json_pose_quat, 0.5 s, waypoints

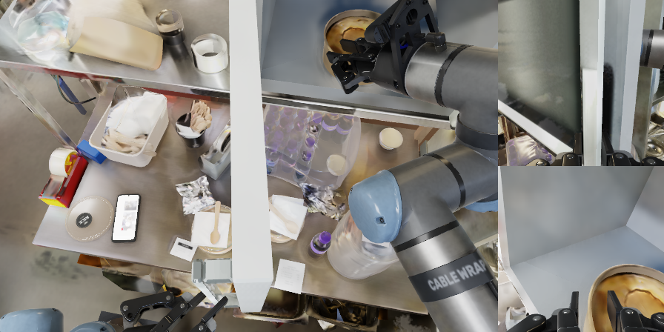R 539 -85 603, 63 57 -52, 75 -63 22, 30. L 114 46 595, 80 -57 -18, -58 -81 0, 20. Camera 77 -6 1040, 45 8 -89, 17 -99 0
{"right": {"position": [0.539, -0.085, 0.603], "rotation": [0.113, -0.767, -0.417, -0.474], "gripper": 0.030}, "left": {"position": [0.114, 0.046, 0.595], "rotation": [0.195, 0.731, -0.236, 0.610], "gripper": 0.020}}

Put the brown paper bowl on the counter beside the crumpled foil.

{"right": {"position": [0.540, -0.084, 0.601], "rotation": [0.112, -0.766, -0.417, -0.476], "gripper": 0.000}, "left": {"position": [0.113, 0.044, 0.594], "rotation": [0.196, 0.730, -0.238, 0.609], "gripper": 0.000}}
